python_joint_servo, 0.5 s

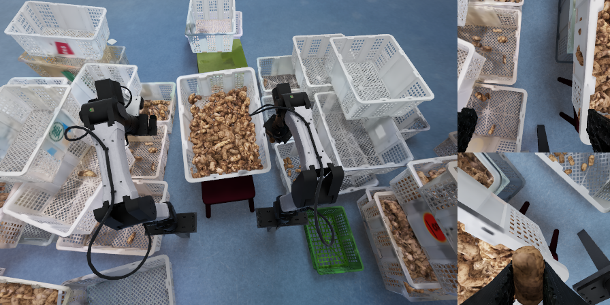R joints 4 82 82 -81 -1 49, 261 -208 509, 15 3 -99, -71 -70 -13, 23. L joints 12 77 98 -85 6 11, 271 274 607, 44 0 -90, -1 -100 -1, 94. Camera -170 -18 1214, 47 -1 -88, -6 -100 -2
right.servo_j([0.062, 1.424, 1.429, -1.421, -0.017, 0.855])
right.gripper.move(0.023)
left.servo_j([0.212, 1.348, 1.712, -1.485, 0.096, 0.194])
left.gripper.move(0.094)

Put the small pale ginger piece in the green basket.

right.servo_j([-0.529, 1.284, 1.009, -1.297, -0.035, 0.413])
right.gripper.move(0.000)
